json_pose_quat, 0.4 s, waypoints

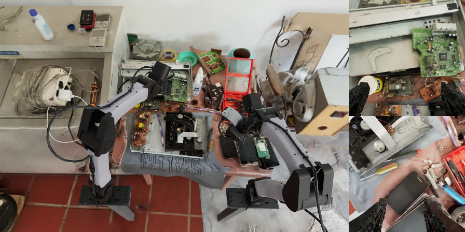R 248 -219 142, 25 29 -92, 78 -62 2, 48. L 465 111 186, 69 4 -72, -7 -99 -12, 90. Camera -192 24 964, 53 0 -85, 2 -100 1
{"right": {"position": [0.248, -0.219, 0.142], "rotation": [0.076, -0.883, -0.427, -0.179], "gripper": 0.048}, "left": {"position": [0.465, 0.111, 0.186], "rotation": [0.043, -0.927, 0.056, -0.369], "gripper": 0.090}}

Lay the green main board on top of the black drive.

{"right": {"position": [0.232, -0.213, 0.152], "rotation": [0.106, -0.853, -0.477, -0.185], "gripper": 0.049}, "left": {"position": [0.561, 0.016, 0.167], "rotation": [0.061, -0.874, 0.041, -0.480], "gripper": 0.089}}
